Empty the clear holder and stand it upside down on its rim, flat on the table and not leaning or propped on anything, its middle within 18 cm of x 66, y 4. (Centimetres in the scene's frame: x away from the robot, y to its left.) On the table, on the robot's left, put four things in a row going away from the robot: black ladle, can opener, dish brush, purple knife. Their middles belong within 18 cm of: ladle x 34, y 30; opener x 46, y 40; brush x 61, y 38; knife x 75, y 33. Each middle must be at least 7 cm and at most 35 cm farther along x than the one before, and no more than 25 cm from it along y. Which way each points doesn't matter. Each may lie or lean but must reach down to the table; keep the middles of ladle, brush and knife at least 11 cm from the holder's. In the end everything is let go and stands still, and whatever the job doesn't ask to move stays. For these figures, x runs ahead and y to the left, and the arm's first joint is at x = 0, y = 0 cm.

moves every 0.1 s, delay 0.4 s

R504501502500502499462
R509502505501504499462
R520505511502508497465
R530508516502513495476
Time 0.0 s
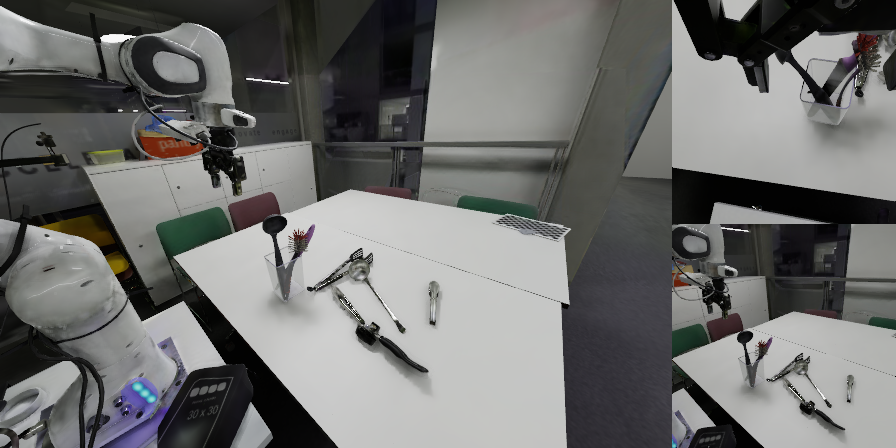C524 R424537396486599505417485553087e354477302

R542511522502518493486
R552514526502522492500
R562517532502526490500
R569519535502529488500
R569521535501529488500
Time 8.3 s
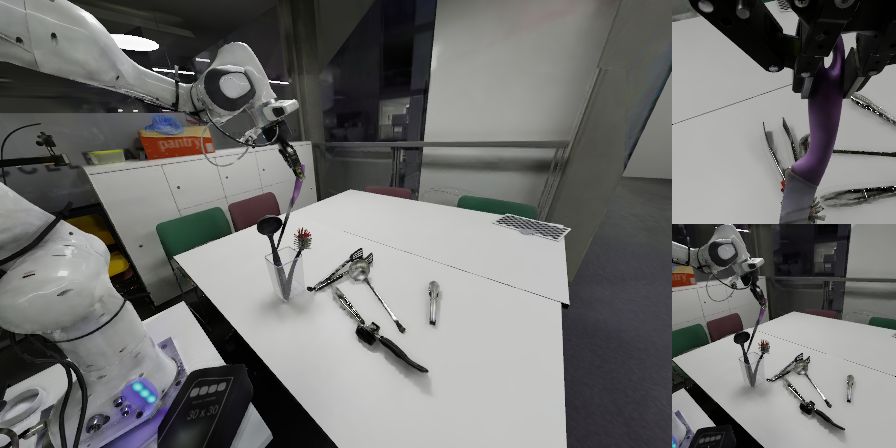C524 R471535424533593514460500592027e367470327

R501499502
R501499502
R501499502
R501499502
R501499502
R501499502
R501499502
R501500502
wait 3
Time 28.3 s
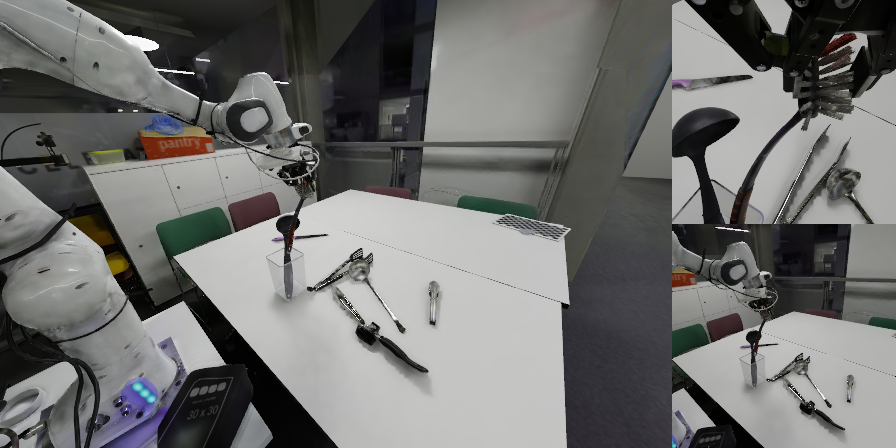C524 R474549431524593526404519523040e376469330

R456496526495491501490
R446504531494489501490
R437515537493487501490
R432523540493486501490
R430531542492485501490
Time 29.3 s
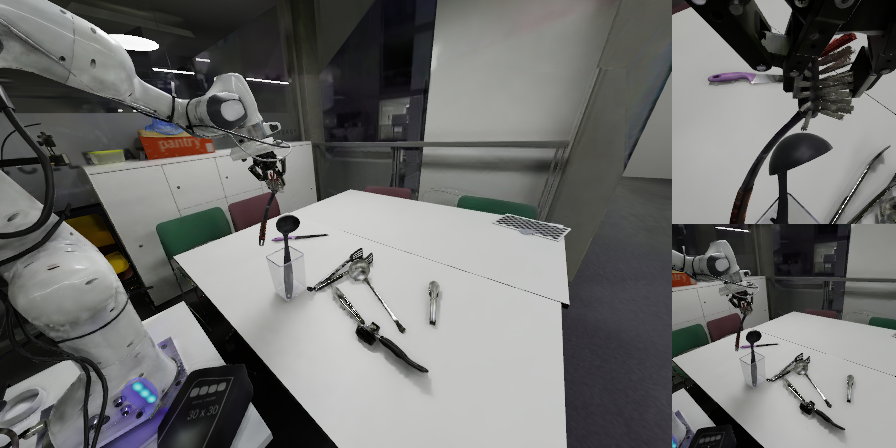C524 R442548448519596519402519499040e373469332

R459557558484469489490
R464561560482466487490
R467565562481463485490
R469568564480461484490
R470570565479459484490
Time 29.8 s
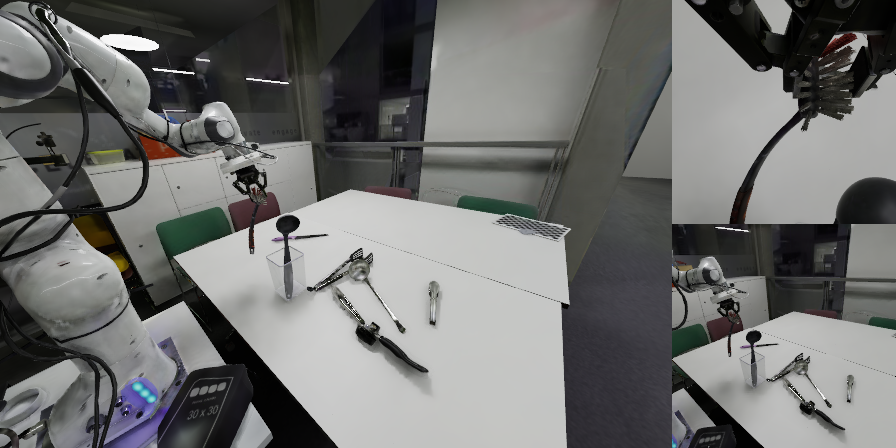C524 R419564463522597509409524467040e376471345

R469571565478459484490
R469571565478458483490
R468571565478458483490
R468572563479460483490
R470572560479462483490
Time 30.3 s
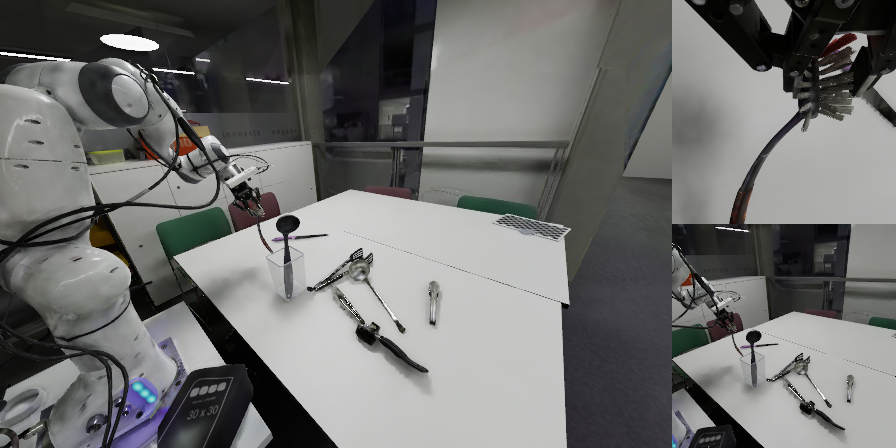C524 R407586482543590502441529425040e382480370

R474572553481467485490
R478572546483471487490
R483568537487477490490
R487564530489482492490
R491554521492487495490
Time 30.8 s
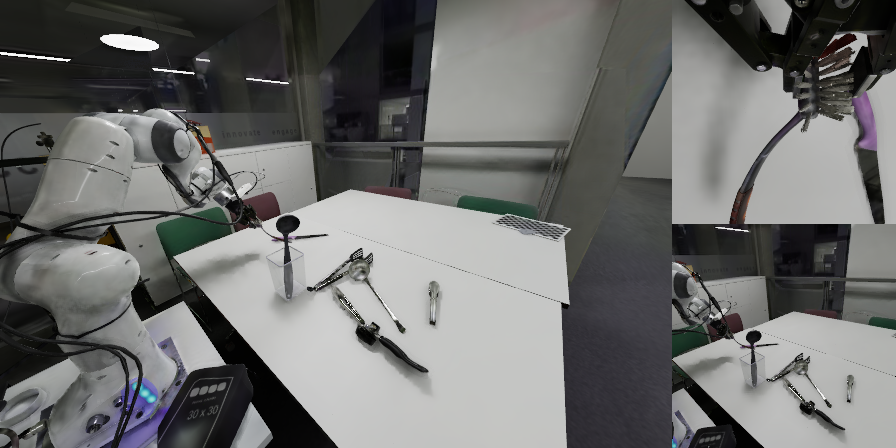C524 R395609501561579507491515402040e380500394

R493547515495491497490
R494536511497494498490
R494529509497495499490
R493522507498495500490
R493518506498495500490
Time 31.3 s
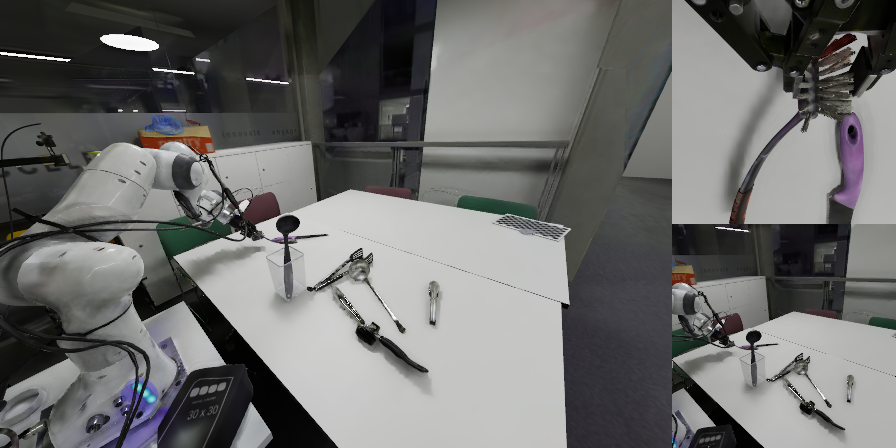C524 R391630511568573511514502401040e375519405

R492515505498495500490
R492513505498495500490
R492513504498495500490
R492513504498495500490
R493513503498495500532
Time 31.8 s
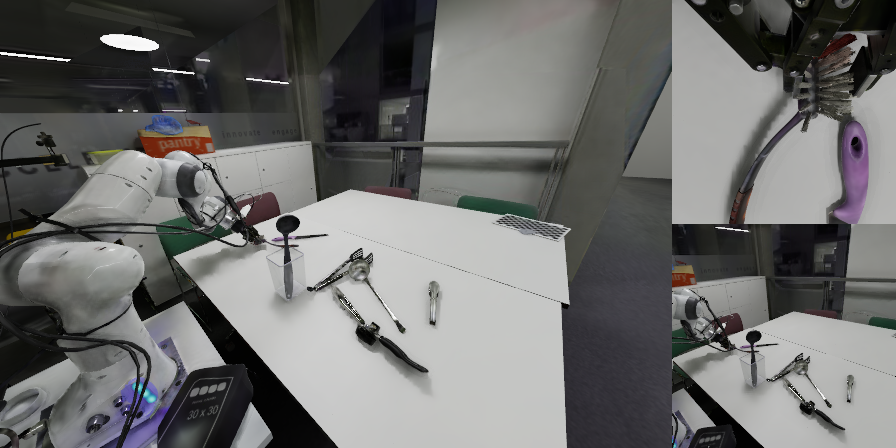C524 R392636512568572511515501401040e374525408

R493512503498496500532
R495508502499497501532
R497504501499499501524
R500501500499500501514
R501500499500501501505
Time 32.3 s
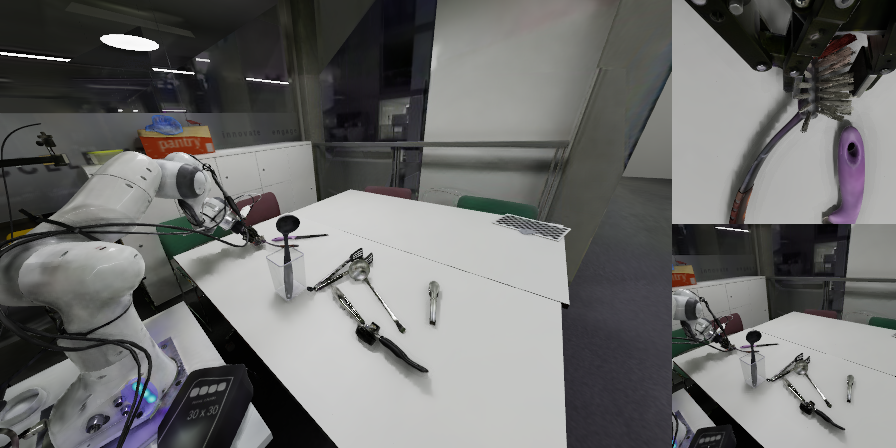C524 R390639513568572513518500402047e373526408

hold
R499501497
R499501497
R499501497
R499500498
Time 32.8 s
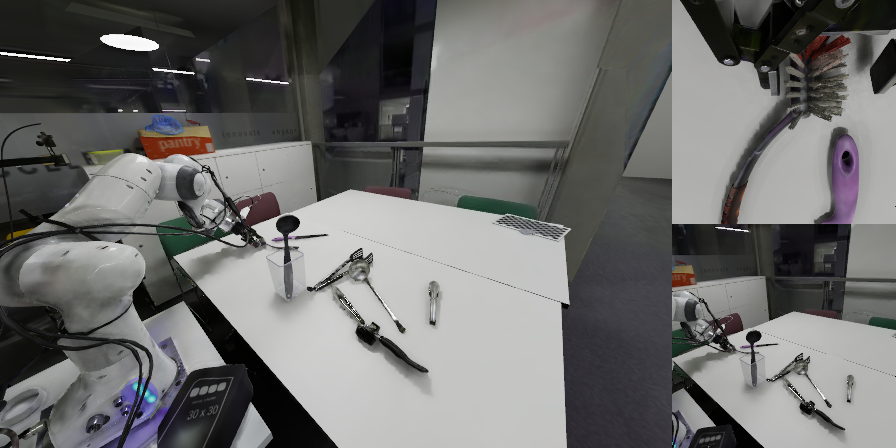C524 R390639514568572514520500402071e372527408

hold
hold
hold
hold
hold
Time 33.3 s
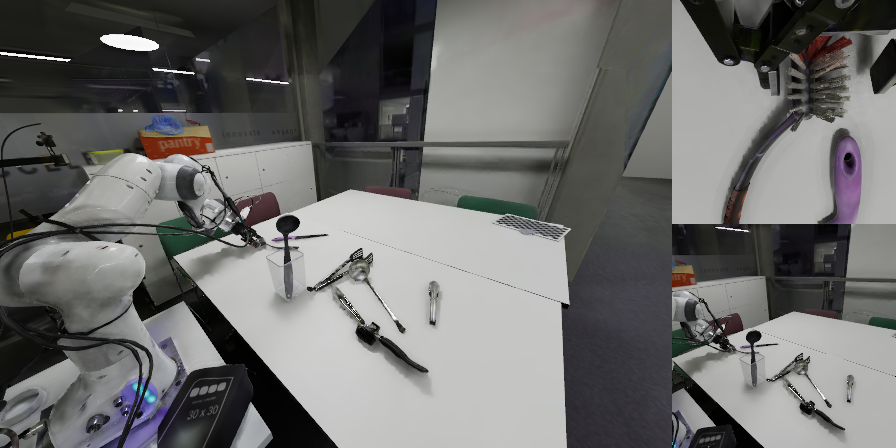C524 R390640514568572513519500402071e372527408

hold
R498496499
R497492499
R496482497
R494472494500501501500
R497458487499504504473
R501448479498506505473
R509437469497509508476
R516430461496511510487
R525426452496514513500
R531424446496515515500
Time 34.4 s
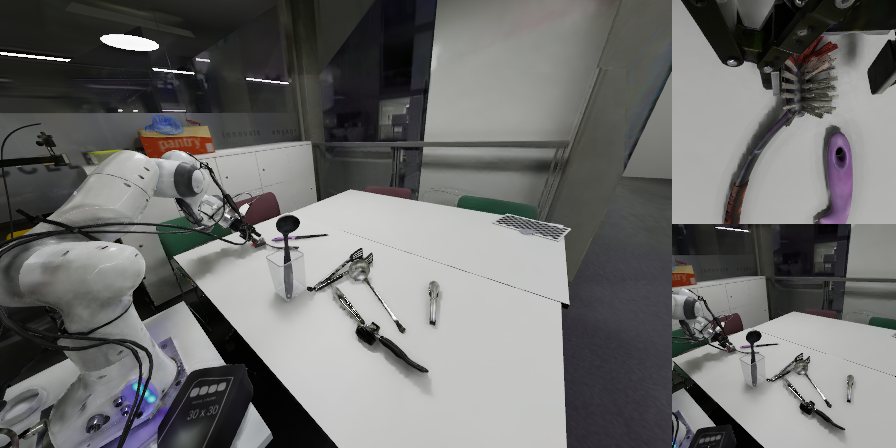C524 R388632514565575512515503401058e373521406

R534425442496516516500
R535426440495516516500
R533427439495516516500
R531429440495516516500
R530430442496516516500
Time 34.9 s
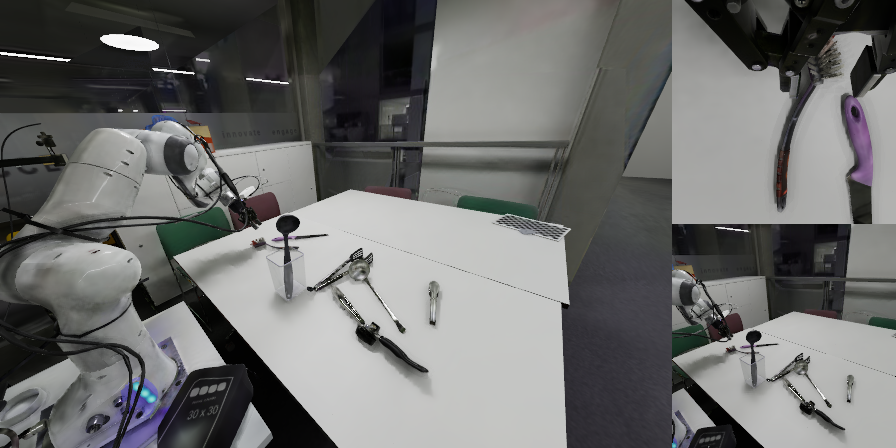C524 R395609506553585501497503400044e380505397

R529430443496516516500
R529433444497517517500
R529436444497517518500
R532447444499518518500
R534457443501518519500
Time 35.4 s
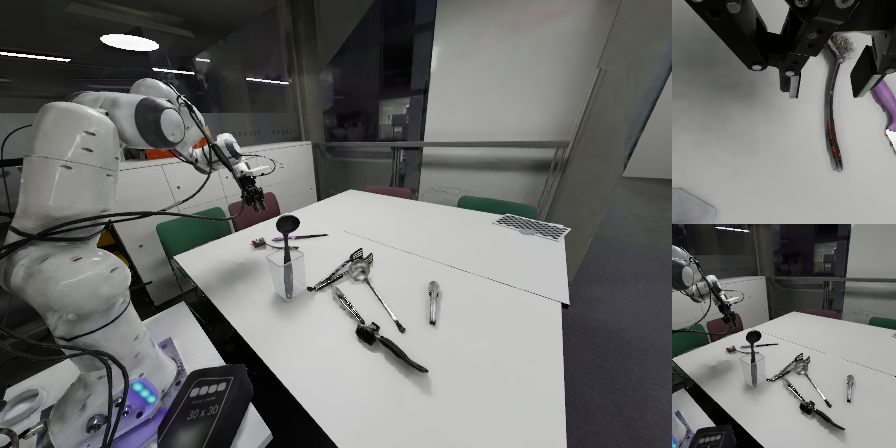C524 R411579487527595488470496405044e388487379

R538474441505520519500
R540487437507521520500
R543503432510523520500
R544514431513525520500
R545523430515527520500
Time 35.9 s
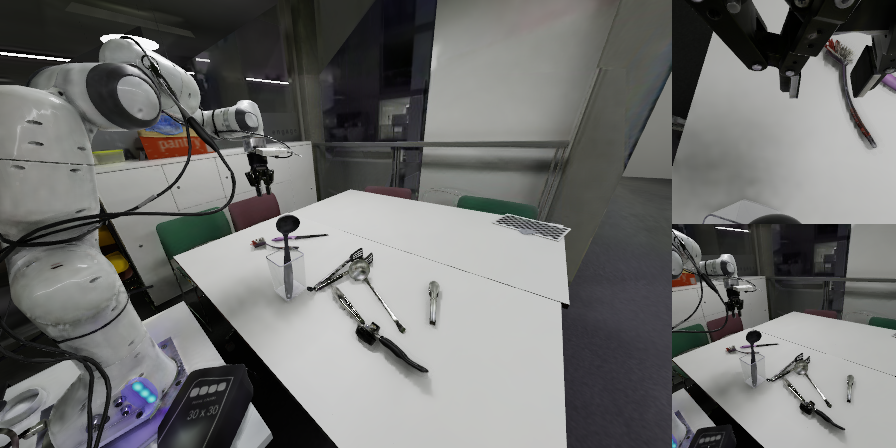C524 R423560472502599486450489414044e390479366

R544527429516527520500
R538529435516526518500
R532530442516524517500
R520532456513520514500
R510535468511516512500
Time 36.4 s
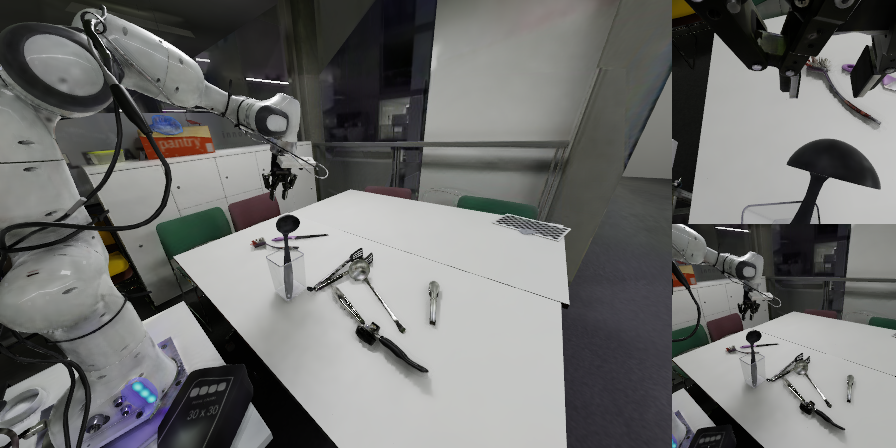C524 R443561450471596507427483434044e392474352

R497538484508511508500
R488541497506507506500
R481543508503503503500
R476544515
R476539517
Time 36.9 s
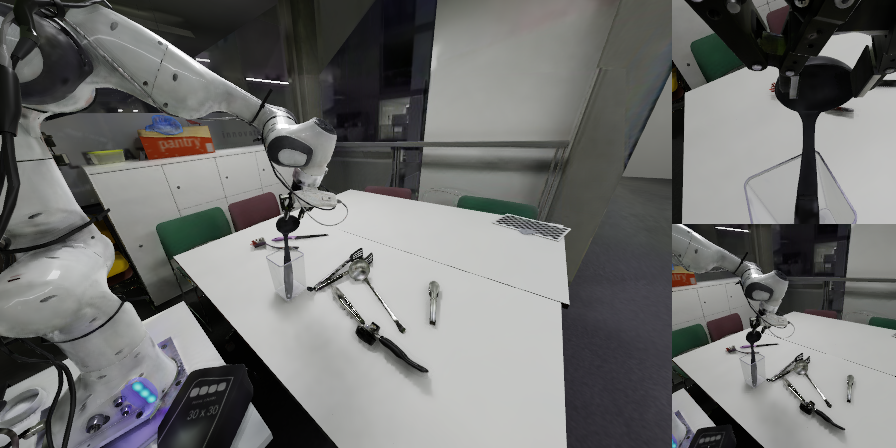C524 R458573431458584535414476455044e394473345

R477534517
R482525513
R487518509
R491511505
R494506502
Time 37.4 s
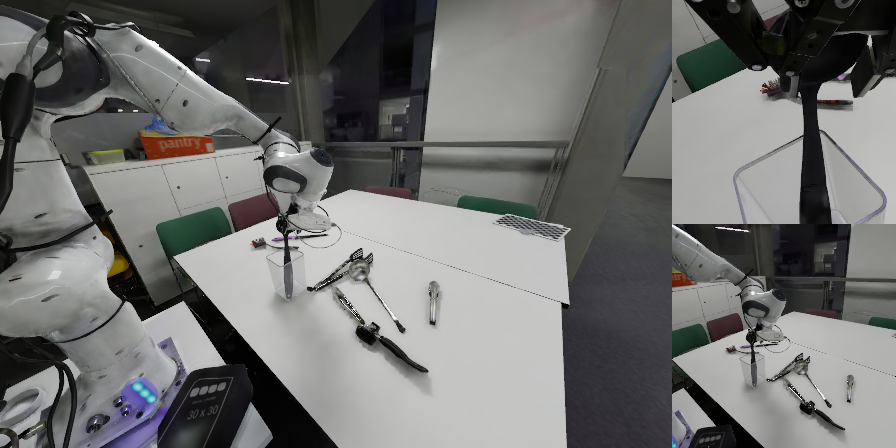C524 R452588433458581541412474461044e396474347

R494504501
R494503501
R494503501
R494503501
R495503501
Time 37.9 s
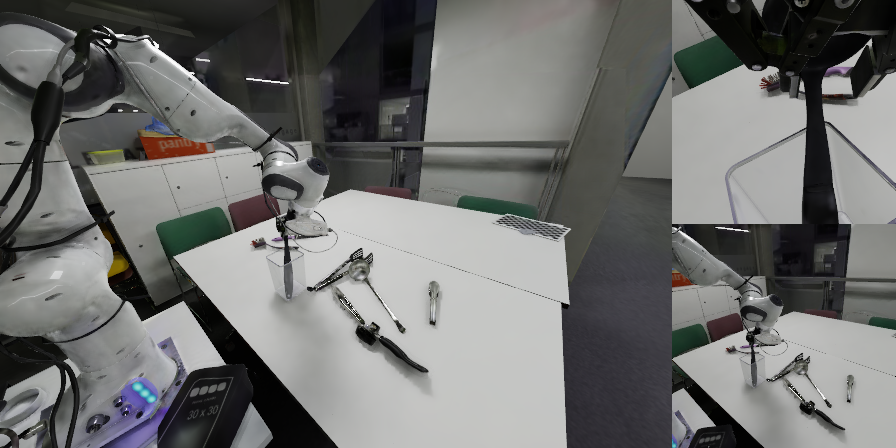C524 R450593436458581541412474461044e397475349

R496502501
R498501501
hold
hold
hold
hold
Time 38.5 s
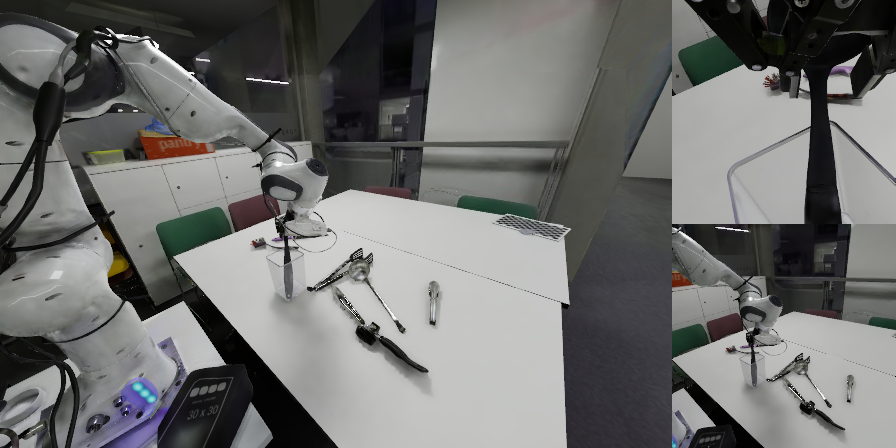C524 R448593436457581540413474458044e397475350

R499502501
R498503501
R496507503500499501500
R494510504
R493515506500498502500
R492517508
R493517508
R494515508
R496510506
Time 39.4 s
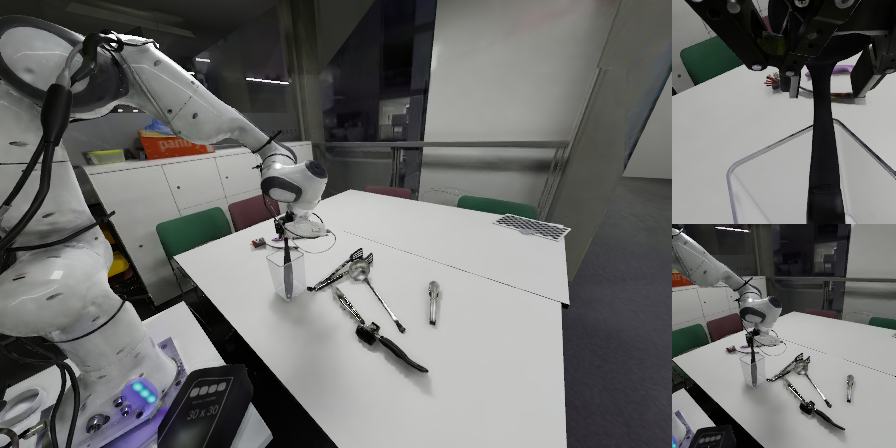C524 R447595437456580540413474458044e398475350

R497507505
R499503503
R500500502
hold
hold
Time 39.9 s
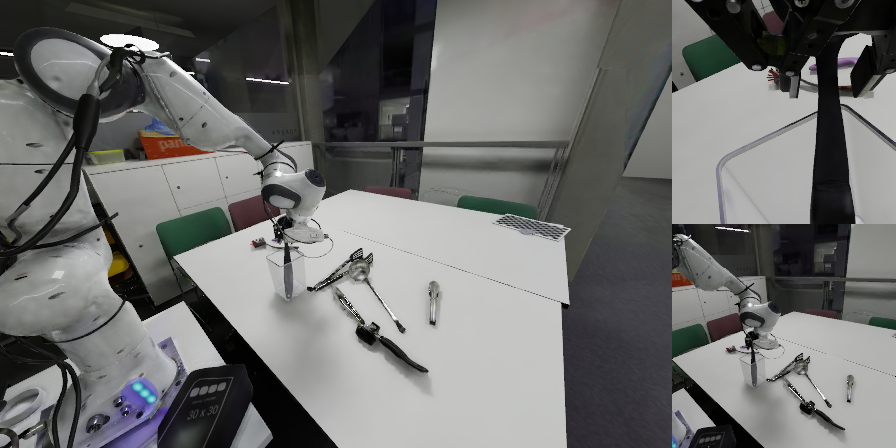C524 R444601439455580539414472457044e400477353

R500499501500500500460
R500499501500500500460
R500499501500500500460
R501499501500500500468
R501499501500500500479
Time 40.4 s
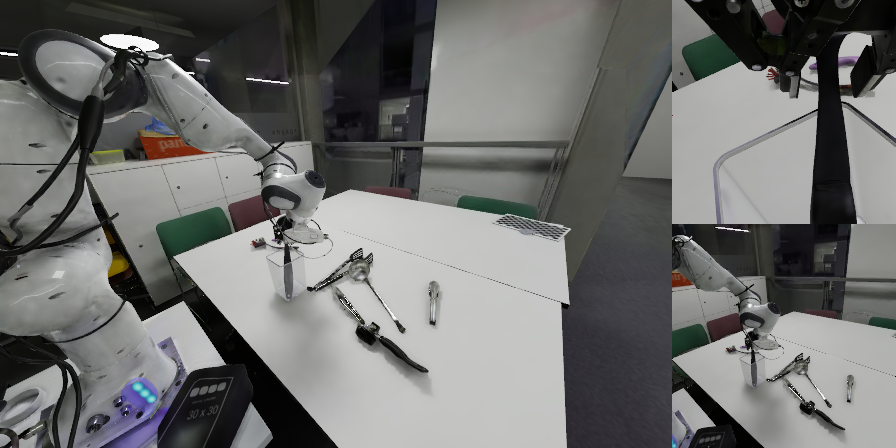C524 R444601440455580539414472457043e401477354

R501499501500500500482
R501499501500500500482
R501499501500500500482
hold
hold
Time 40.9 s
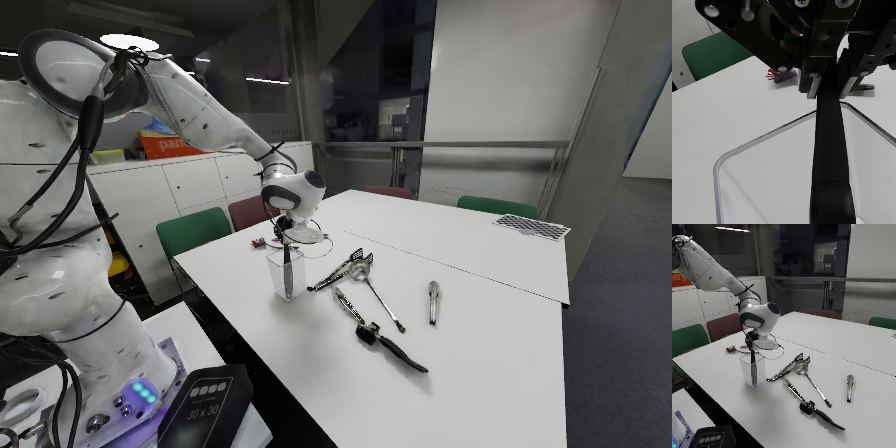C524 R444601440455580540414473457017e401477354

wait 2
R500497501
R500495501
R499487502
R498479503
R497464504
R496451505
R495437503
R495429501
R495425497497500501490
R495425494496500501490
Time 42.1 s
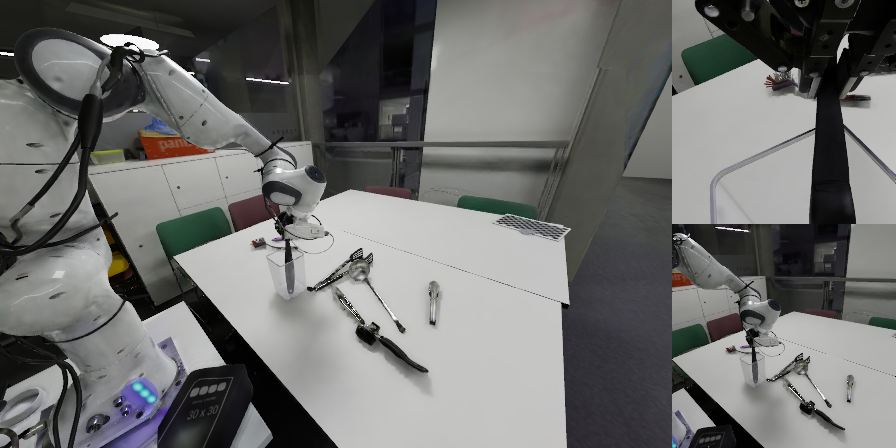C524 R445595443455579541414474456017e398476352

R496433491496500501490
R498442488496500500490
R499459487496500500490
R500471486495500501490
R500485487495500501490
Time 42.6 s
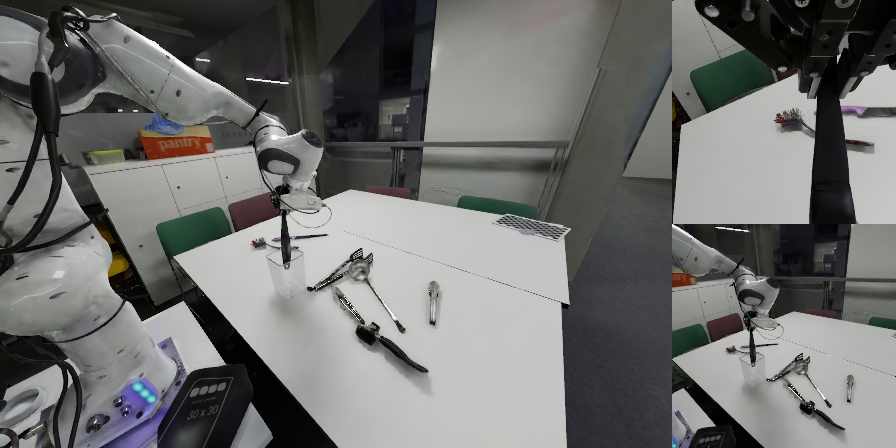C524 R444571447455578542414474456017e392473347

R501494487495500501490
R501499488495500501490
R501500488495500501490
R501500488495501501490
R501499488496501501490
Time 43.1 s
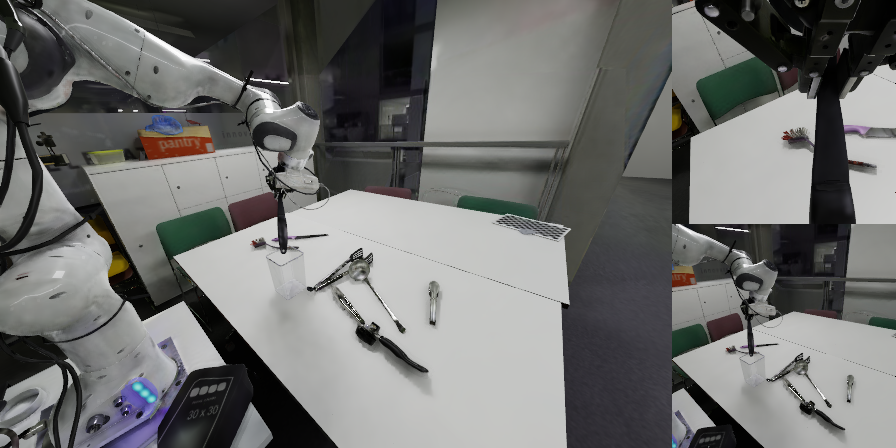C524 R444556447455578542414475455017e387471343

R501499490497500500490
R501498493
R500498496
R499498499
hold
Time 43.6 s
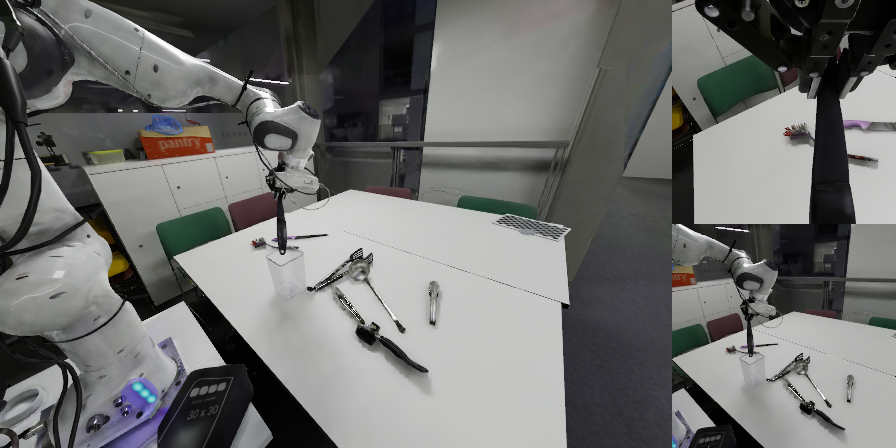C524 R444557446454579540414473456017e387471343

hold
hold
hold
hold
R494502500498499499490
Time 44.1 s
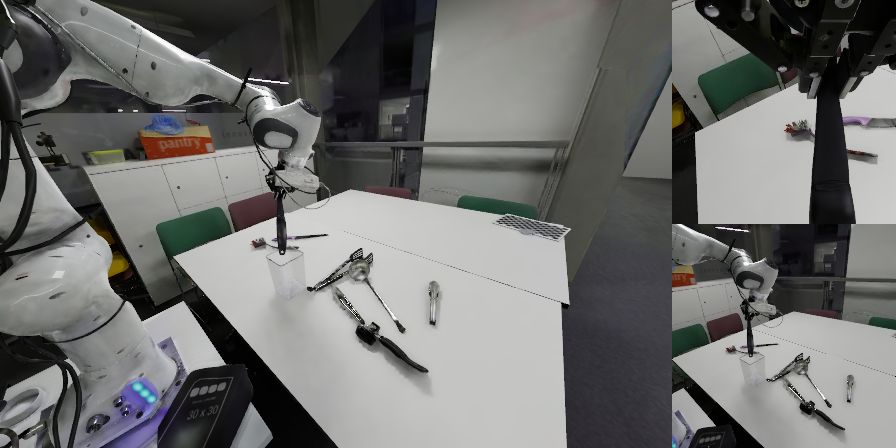C524 R444556444454580539414473456017e387471343

R490504501497498497490
R477508502494496494490
R466511504491495491490
R451517505488493487490
R441522506485491484490
R431529506483489480490
R426534505482488478490
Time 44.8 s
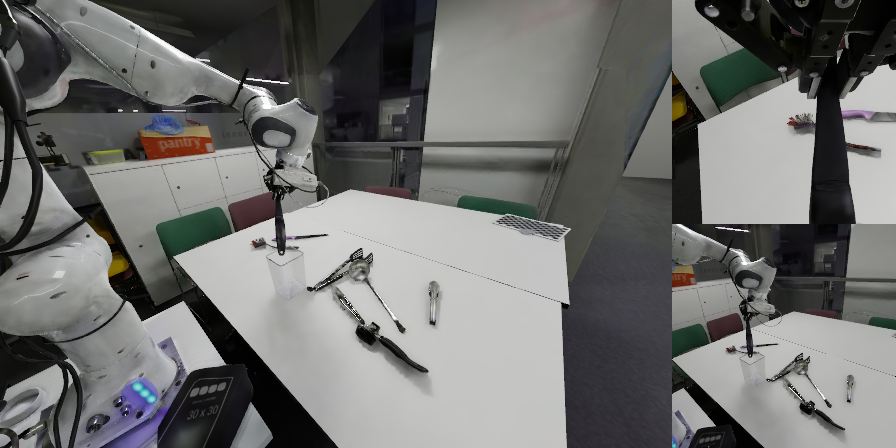C524 R441557444455583534415473455017e386471343

R427541505482488477490
R430546504483489478490
R437554504486489479490
R442560506487490480490
R447569508489490482490
